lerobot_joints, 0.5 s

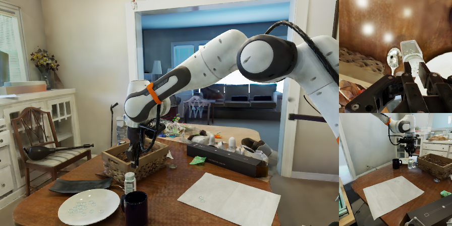R joints -15 36 7 -87 -3 128 -20, 722 -120 149, 9 2 -100, -19 98 0, 15. Camera 217 545 533, 45 -87 -20, -89 -46 -1
{"j1.pos": -15.2, "j2.pos": 35.9, "j3.pos": 6.6, "j4.pos": -86.5, "j5.pos": -2.7, "j6.pos": 128.1, "j7.pos": -20.1, "grip.pos": 18}

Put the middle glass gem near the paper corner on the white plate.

{"j1.pos": -8.4, "j2.pos": 43.4, "j3.pos": 6.6, "j4.pos": -74.5, "j5.pos": -5.3, "j6.pos": 123.8, "j7.pos": -15.5, "grip.pos": 0}
